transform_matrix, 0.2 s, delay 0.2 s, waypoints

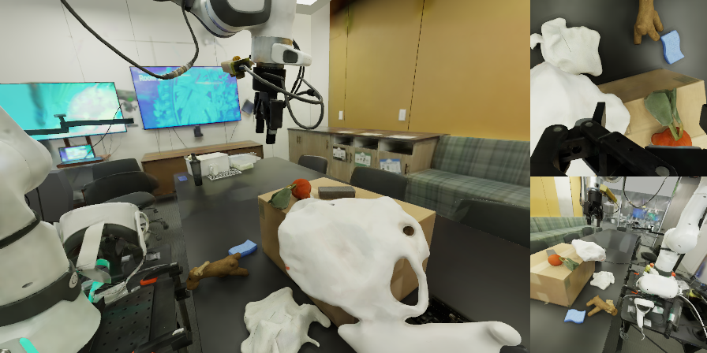R 486 79 521, -8 21 -98, 8 98 20, 88. Camera 281 -444 596, 34 89 -30, 92 -37 -7
matrix: -0.993 0.084 -0.079 0.486 0.066 0.977 0.205 0.079 0.095 0.198 -0.976 0.521; gripper: 0.088

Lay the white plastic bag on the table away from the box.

matrix: -0.998 0.045 -0.039 0.526 0.038 0.986 0.163 0.022 0.046 0.161 -0.986 0.516
